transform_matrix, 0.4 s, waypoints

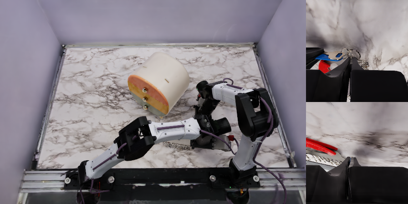R 214 -166 18, -25 27 -93, -16 -96 -23, 3. L 151 -153 26, 7 -21 -98, -98 15 -11, 4. Camera -164 38 965, 49 0 -87, -1 -100 0
right matrix: 0.955 -0.163 -0.250 0.214 -0.093 -0.958 0.270 -0.166 -0.283 -0.234 -0.930 0.018; gripper: 0.003
left matrix: -0.167 -0.983 0.074 0.151 -0.967 0.149 -0.209 -0.153 0.194 -0.106 -0.975 0.026; gripper: 0.004

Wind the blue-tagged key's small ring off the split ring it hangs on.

right matrix: 0.957 -0.161 -0.242 0.217 -0.092 -0.958 0.273 -0.165 -0.275 -0.239 -0.931 0.024; gripper: 0.000
left matrix: -0.175 -0.983 0.059 0.152 -0.950 0.153 -0.272 -0.152 0.258 -0.104 -0.961 0.035; gripper: 0.001
